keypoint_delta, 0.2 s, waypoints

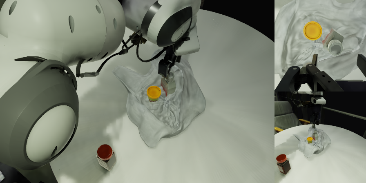R 110 713 520, 1 100 0, 53 -1 85, 69. Camera 873, 0 85 52, 100 0 0

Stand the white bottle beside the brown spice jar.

R501518504500498502495500495
